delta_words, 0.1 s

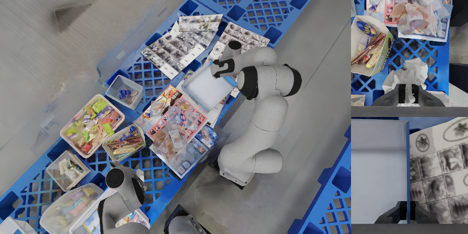R 318 1156 638, 1 100 -1, 74 0 68, 4. L -221 1012 -29, 0 100 -1, 78 0 -63, 9. Camera 1235, 0 96 27, 100 0 0

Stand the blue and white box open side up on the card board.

R left 5 up 1 away 3 ccw 2 tipleft 1 close 4 L left 3 down 14 away 1 tipaway 0 close 9
